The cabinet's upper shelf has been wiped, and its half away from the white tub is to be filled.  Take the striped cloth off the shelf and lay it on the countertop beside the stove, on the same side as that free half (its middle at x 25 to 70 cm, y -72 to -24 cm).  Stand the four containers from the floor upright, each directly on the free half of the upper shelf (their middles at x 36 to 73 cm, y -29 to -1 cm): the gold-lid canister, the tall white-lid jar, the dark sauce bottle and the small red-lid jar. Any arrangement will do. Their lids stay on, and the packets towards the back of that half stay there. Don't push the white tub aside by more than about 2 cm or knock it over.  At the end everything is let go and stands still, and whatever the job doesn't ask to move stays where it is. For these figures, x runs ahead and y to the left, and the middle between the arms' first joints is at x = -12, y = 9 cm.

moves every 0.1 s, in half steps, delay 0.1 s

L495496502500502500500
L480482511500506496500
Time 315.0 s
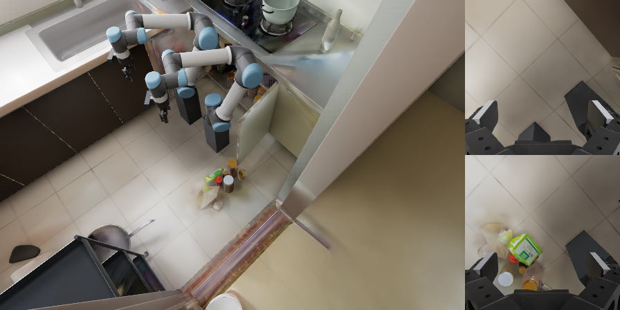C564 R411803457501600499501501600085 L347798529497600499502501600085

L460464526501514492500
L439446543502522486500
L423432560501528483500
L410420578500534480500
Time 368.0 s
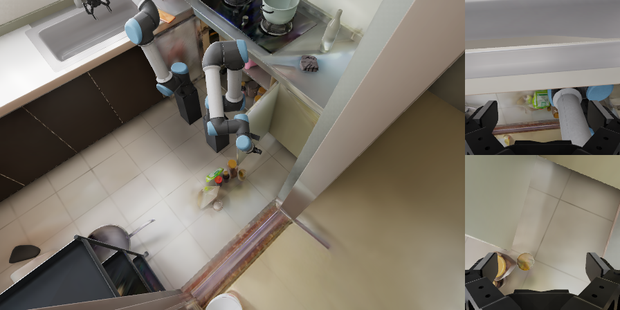C564 R532854429523590536590495456085 L307754604534589469576493564085

R405668447517538492500
R380702460522550490500
R369716485522556486500
R374712518523560482500
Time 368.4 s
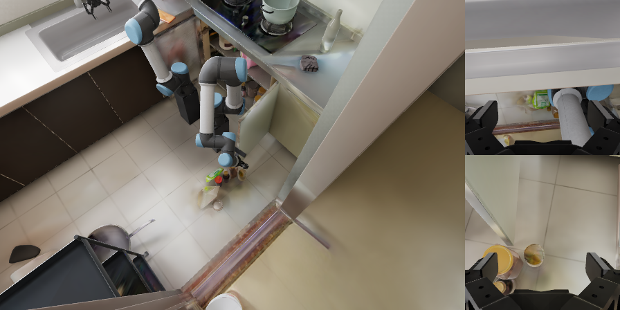C564 R513888421539584538573497432085 L307754604534589469576493564085

R391692548520558480500
R417662564519556482500
R444624567514548482500
R468586558511538485500
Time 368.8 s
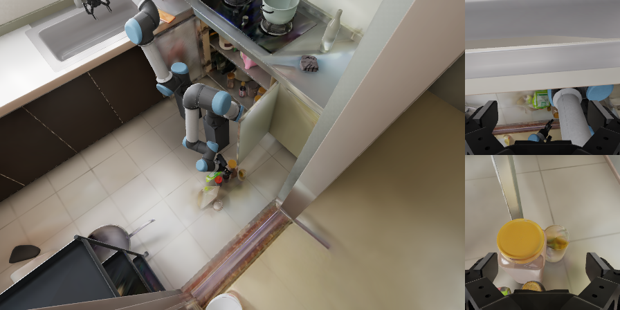C564 R496920431560574530545499411085 L307754604534589469576493564085

R485550539507524490500
R494520517503512497500
R500504504
hold
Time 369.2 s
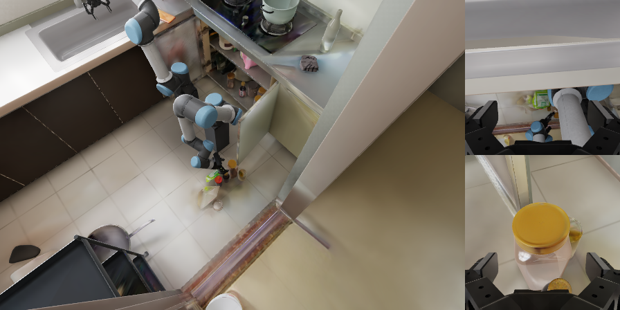C564 R494926436566571525535500406085 L307754604534589469576493564085

hold
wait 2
R507508499500486500500
R516516498500474500500
R521524503500476500500
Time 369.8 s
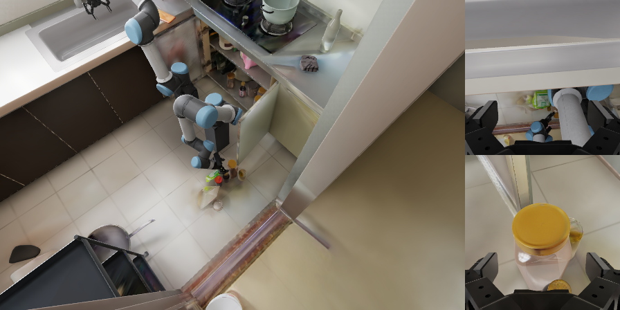C564 R495927436564571530542500409085 L307754604534589469576493564085

R523524508501490498500
R519524511
R521524512
R514516508
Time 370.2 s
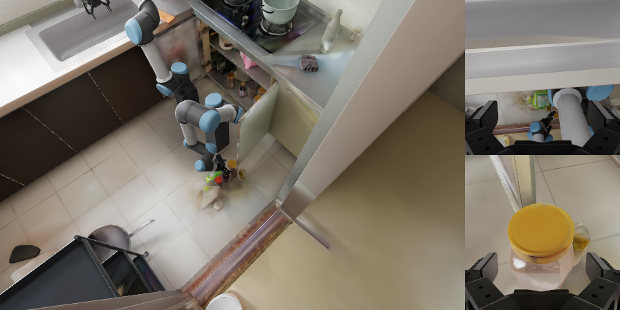C564 R498931437563571532546500411085 L307754604534589469576493564085

R516516509
R517518510
R523524512
R521524512
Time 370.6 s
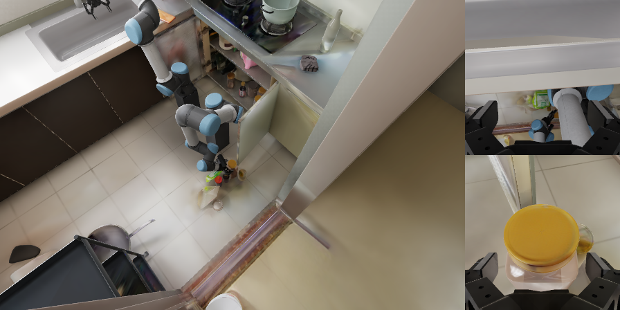C564 R501935439563571532546500411085 L307754604534589469576493564085

R516518509
R514516508
R515514507
R514514508
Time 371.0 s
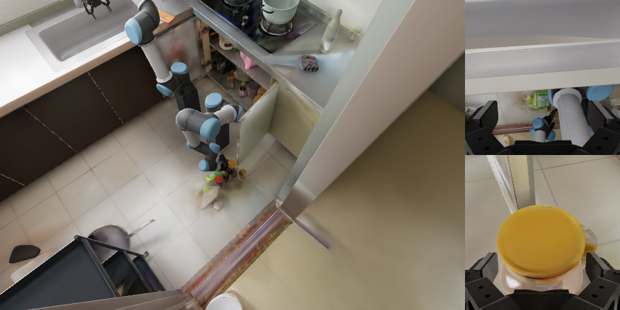C564 R504938440563571532546500411085 L307754604534589469576493564085

R510510507
R508508506
R505504502500500500460
R503502503500500500460
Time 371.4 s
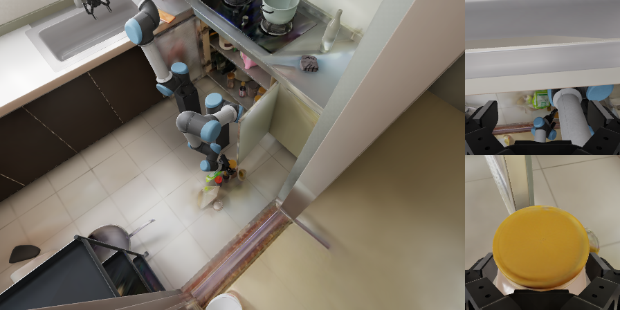C564 R505938440563571532546500411083 L307754604534589469576493564085

R500500500500500500460
R500500500500500500460
R500502500500500500460
R500500500500500500460
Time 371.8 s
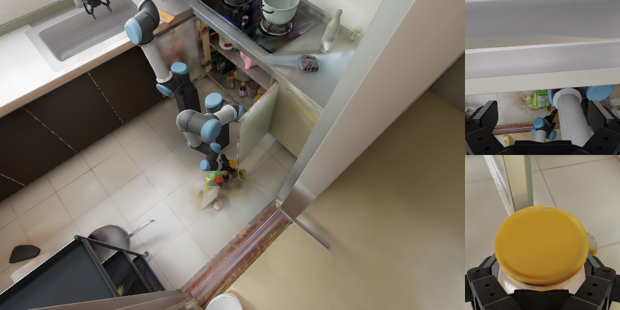C564 R505938440563571532545500411072 L307754604534589469576493564085

hold
hold
hold
R496492509
R492484518
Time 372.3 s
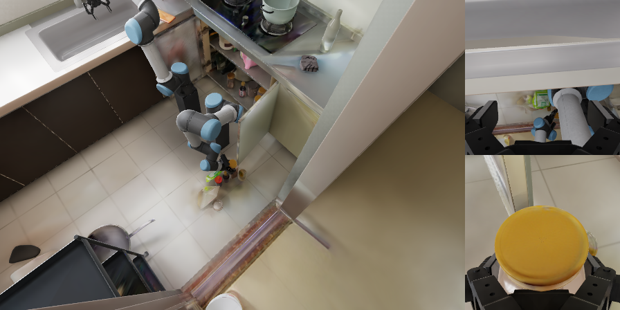C564 R505937441563571532545500411072 L307754604534589469576493564085

R492478523
R494476519
R495474515
R495478511
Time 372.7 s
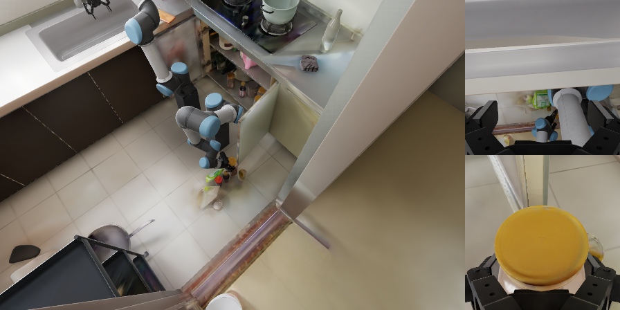C564 R504933444563571532545500411072 L307754604534589469576493564085

R498476505
R499474502
R499468502
R497466501
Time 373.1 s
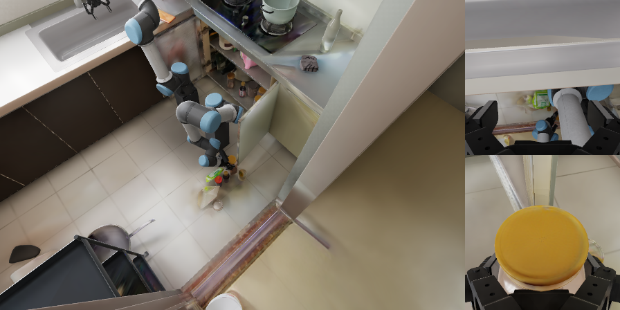C564 R504929445563571532545500411072 L307754604534589469576493564085

R497466501
R498468499
R499470502
R497468503
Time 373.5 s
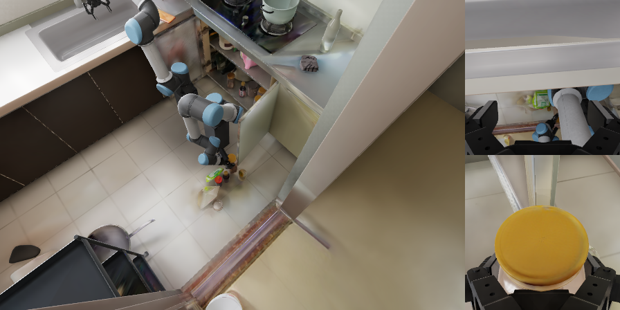C564 R504923445563571532545500411072 L307754604534589469576493564085

R497466503
R497466503
R497466503
R497468503
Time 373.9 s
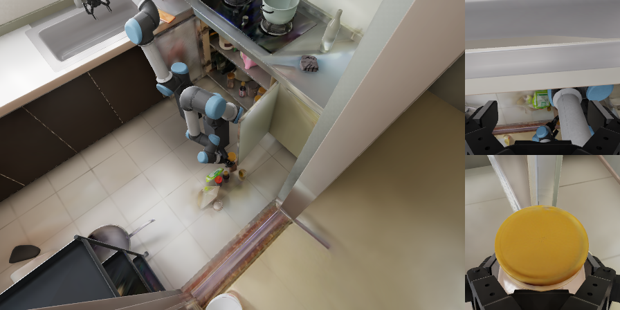C564 R503917446563570532545500411072 L307754604534589469576493564085

R497472503
R493474506
R490474509
R488470508
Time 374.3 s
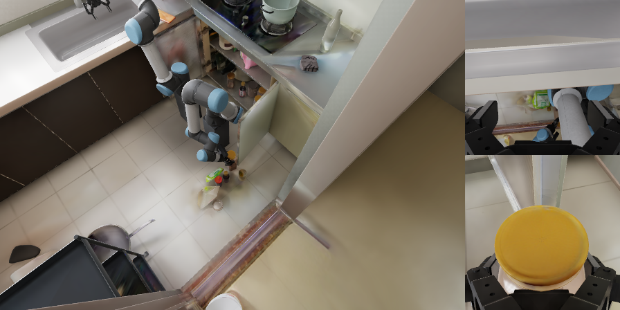C564 R502912447563571532545500411072 L307754604534589469576493564085

R490470509
R488470508
R490478507
R494488504
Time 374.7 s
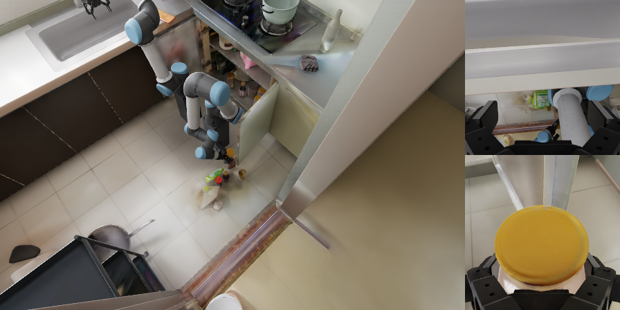C564 R500906448563571532545500411072 L307754604534589469576493564085

R499496502
hold
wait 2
R485496524508498501490
R456484579523492497490
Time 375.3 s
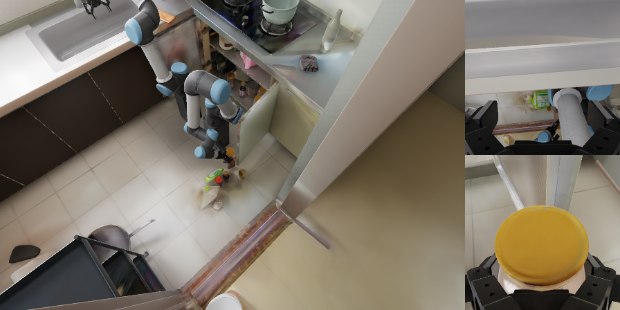C564 R500906449563570533546501411072 L307754604534589469576493564085

R437470625535488491490
R448466617529488489490
R475478561514494493490
R494492517
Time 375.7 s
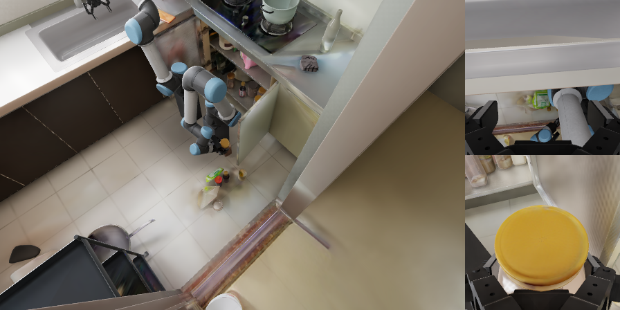C564 R491901468564560548552513415072 L307754604534589469576493564085

hold
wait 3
R485506489
R447522461496496500490
R396546425490490502490
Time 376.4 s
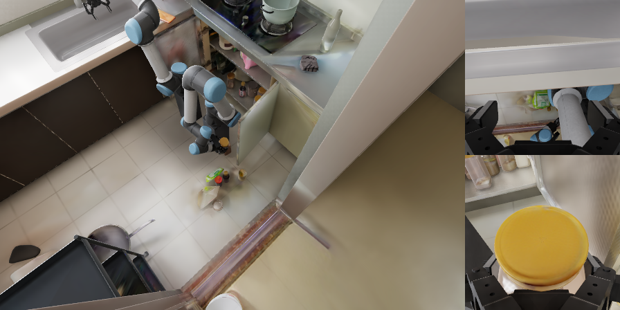C564 R488902466564560548552513415072 L307754604534589469576493564085

R350572396484486502490
R317596385484484502490
R303616388484482502490
R305626402485482504490
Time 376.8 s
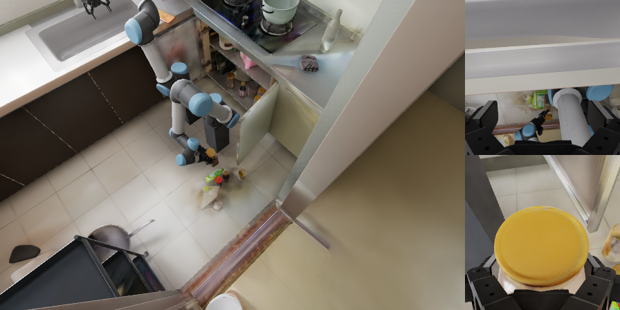C564 R457918446558566548560505420072 L307754604534589469576493564085

R327622423486484502490
R362604445490488502490
R413570470493492501490
R462532487
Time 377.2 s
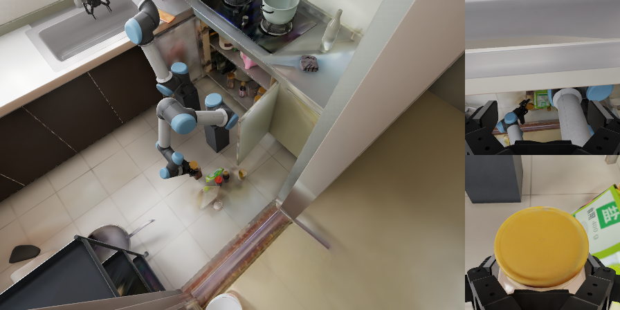C564 R430937434553571547566500425072 L307754604534589469576493564085

R490508498
hold
hold
hold
R500502500500498500514
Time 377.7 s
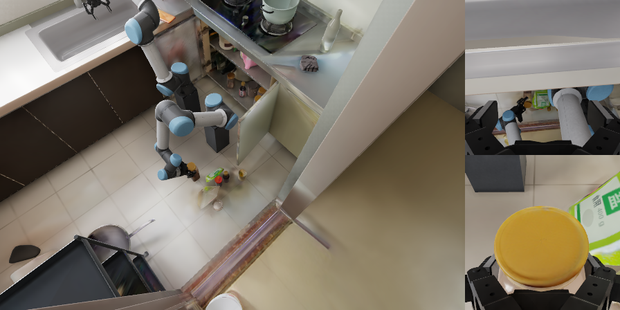C564 R429938434553571547567500426072 L307754604534589469576493564085

R500502500500498500513
R500502500500500500513
R500502500500500500508
hold
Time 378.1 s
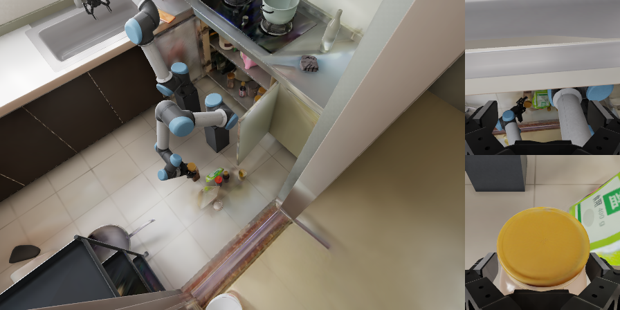C564 R429938434553571547567500426085 L307754604534589469576493564085

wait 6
R503504503511500490500
R507508508521500479500
R507504508529500469500
R505498504527500468500
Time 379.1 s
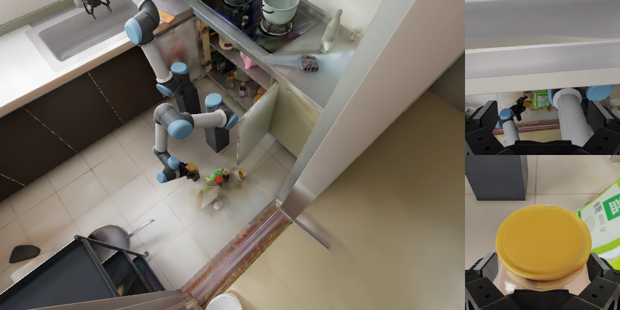C564 R430939435559560554567500426085 L307754604534589469576493564085

R501496503527500468500
R503496503526500470500
R503496503528500471500
R502494501528500471500
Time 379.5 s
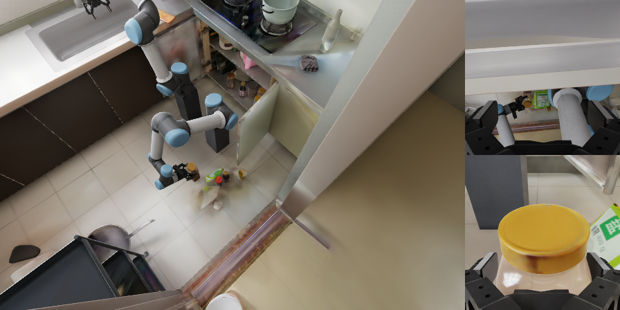C564 R430938435569537562567500426085 L307754604534589469576493564085

R502508501527500468500
R502518501527500468500
R501528503527500468500
R501526503528500471500
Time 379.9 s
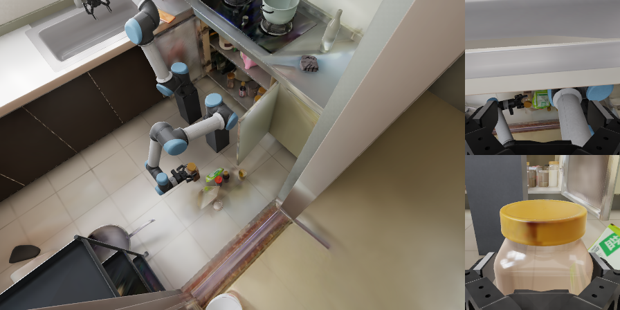C564 R430941435574511567567500426085 L307754604534589469576493564085

R501530503517500481500
R502530501508500493500
R500530500
R500532500
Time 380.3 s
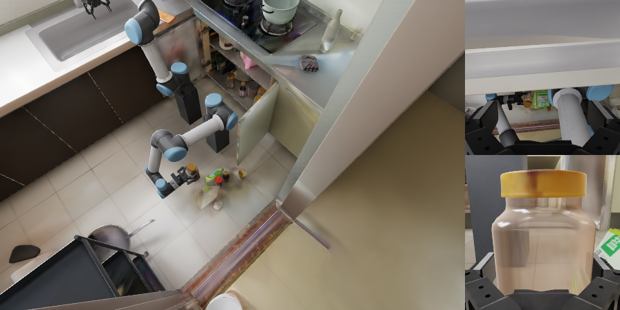C564 R431946435574500567567500426085 L307754604534589469576493564085

R500532500
R500532500
R500520500
R500520500
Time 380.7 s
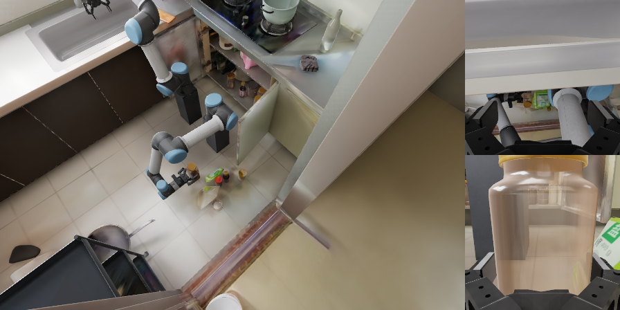C564 R431952435574500567567500426085 L307754604534589469576493564085

R500520500
R500522500
R500518500
R500518500
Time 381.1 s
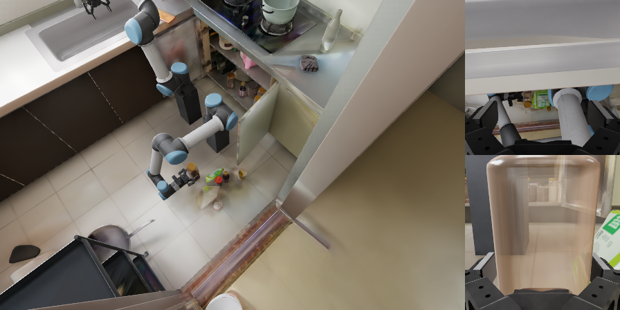C564 R431955435574500567567500426085 L307754604534589469576493564085

R500520500
R500514500
R500512500
R500512500
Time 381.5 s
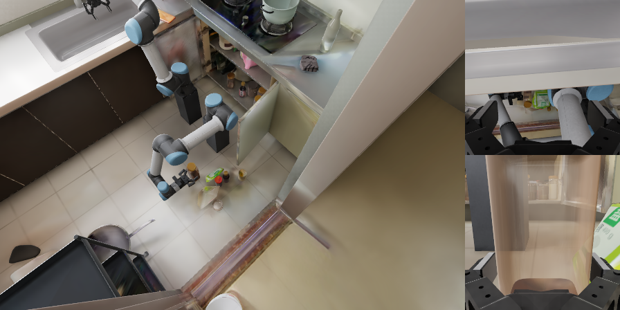C564 R430958435574500567567500426085 L307754604534589469576493564085

R500514500
R500514500
R500512500
R499508502
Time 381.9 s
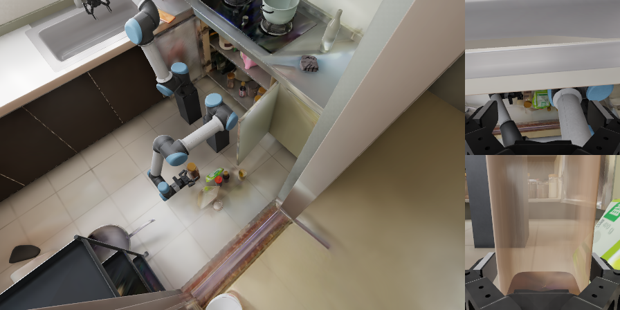C564 R431961435574500567567500426085 L307754604534589469576493564085

R500506500
R500506500
R502508501
R501504503
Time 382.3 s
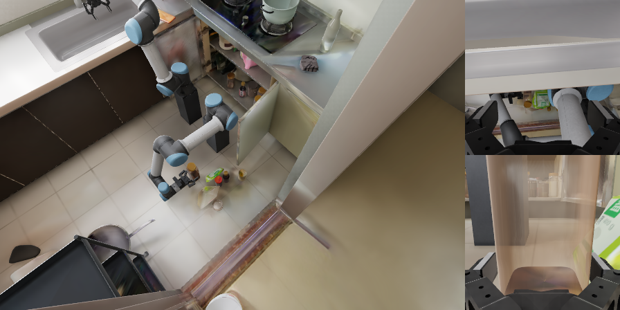C564 R431962435574500567567500426085 L307754604534589469576493564085

hold
hold
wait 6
R500500500500500500495
R500500500500500500495
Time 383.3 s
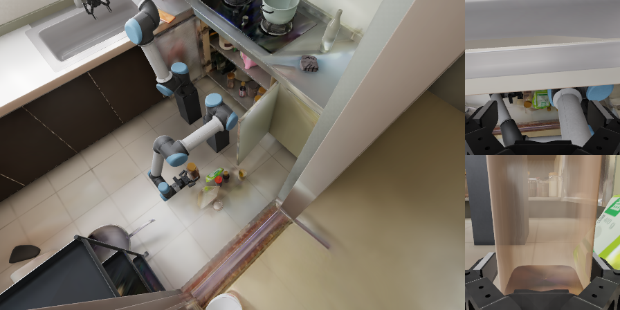C564 R431962436574500567567500426084 L307754604534589469576493564085

R500500500500500500495
hold
hold
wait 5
R500500500500500500460
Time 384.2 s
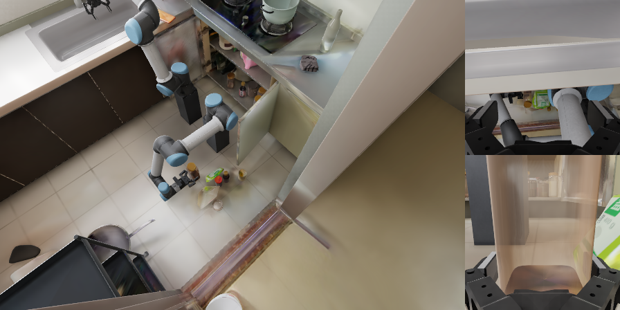C564 R431962436574500567567500426079 L307754604534589469576493564085

R500500500500500500460
R500500500500500500460
R500500500500500500460
R500500500500500500460
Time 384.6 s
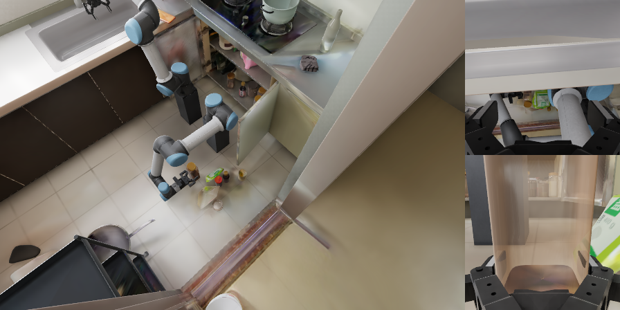C564 R431962436574500567567500426069 L307754604534589469576493564085

R500500500500500500460
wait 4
R500488500
R500476500
R498478499
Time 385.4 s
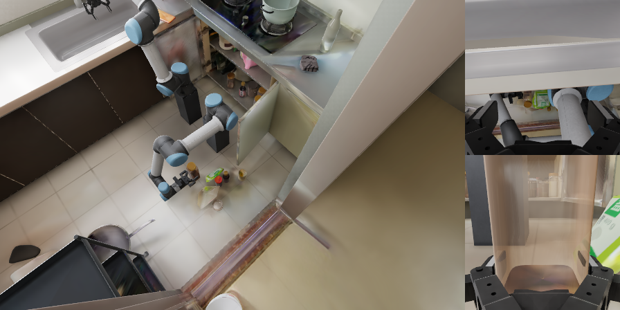C564 R431960436574500567567500426069 L307754604534589469576493564085

R497488497
R497496497
R499496497
R499496497
R499496497
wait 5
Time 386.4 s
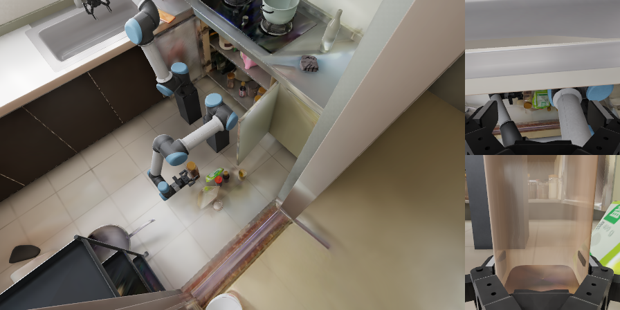C564 R431959435574500567567500426069 L307754604534589469576493564085

R497486497
R498450486503494499490
R497394472503486499490
R500338461505478498490
R508290458505474498490
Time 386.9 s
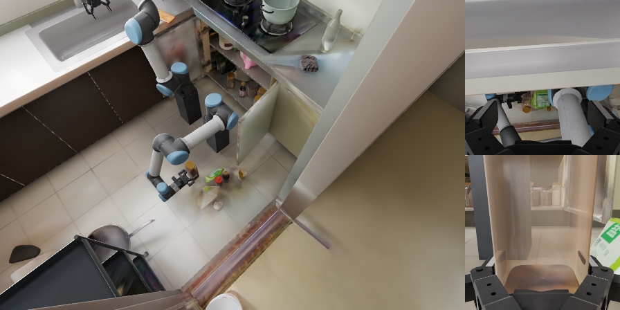C564 R430943431569499572572501431069 L307754604534589469576493564085

R521256459508470497490
R538232469509468500490
R554220482509464500490
R568220500509464500490
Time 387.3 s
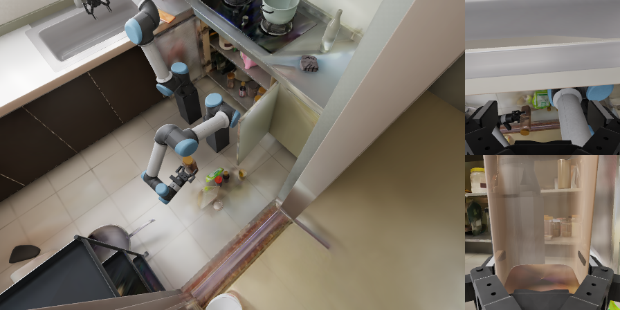C564 R436895425553493584584503447069 L307754604534589469576493564085

R574230516507464499490
R576254532507468499490
R573286543507470499490
R564326548506476501490
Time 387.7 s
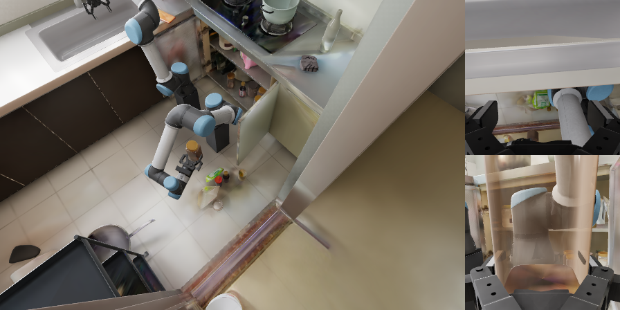C564 R450849429534489593594505466069 L307754604534589469576493564085

R549370542504480500490
R531420529502488501490
R513468515503494499490
R502494505
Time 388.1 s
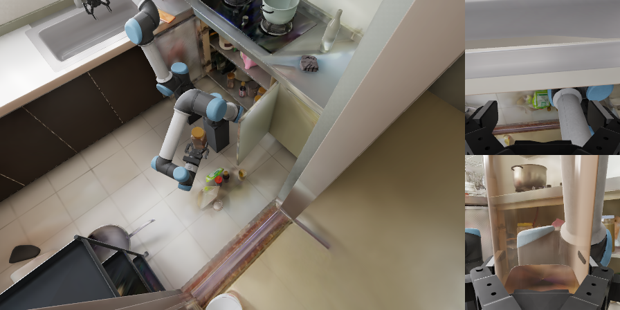C564 R457831435526487596597506475069 L307754604534589469576493564085

hold
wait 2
R511488500497496501490
R542454508495488502490
R587406526491476505490
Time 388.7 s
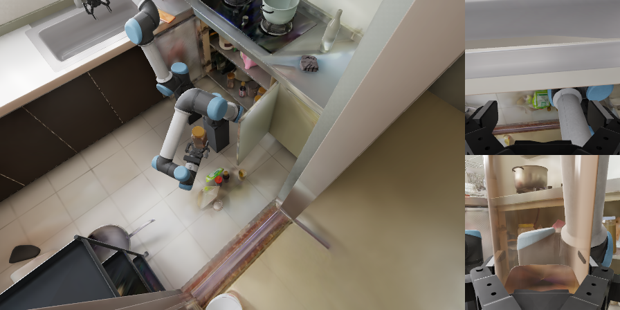C564 R459828436523488597597506477069 L307754604534589469576493564085

R628362553487466505490
R654332591482456507490
R663318636480450506490
R649320681478446505490
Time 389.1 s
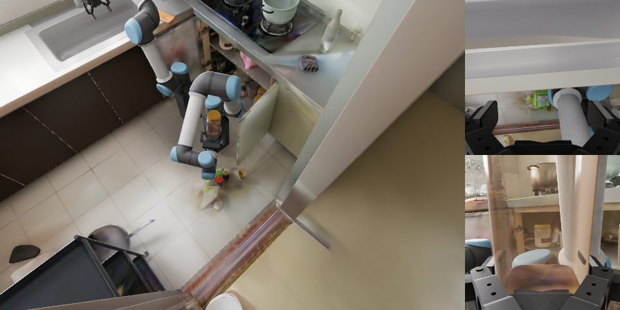C564 R485800450498498600600509502069 L307754604534589469576493564085

R620336716477446503490
R580358733477448498490
R539386732479452497490
R503416705482458496490
